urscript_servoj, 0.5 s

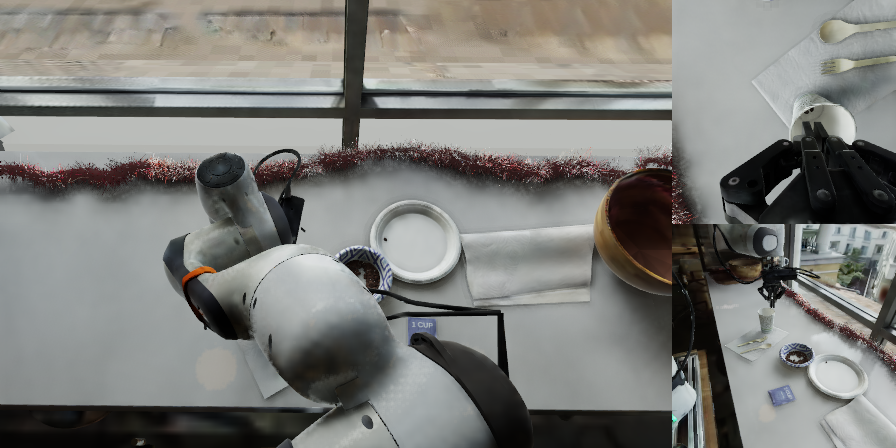R joints -2 0 30 -134 0 136 -53, 447 242 162, 0 2 -100, -99 15 0, 8. Camera 82 81 1039, 46 -1 -89, -2 -100 0
servoj([-0.0355, 0.0072, 0.5237, -2.3367, 0.0045, 2.3663, -0.9188])
rq_move(232)

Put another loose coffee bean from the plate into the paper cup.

servoj([0.0139, 0.1527, 0.5363, -2.3667, -0.1482, 2.5079, -0.7441])
rq_move(255)
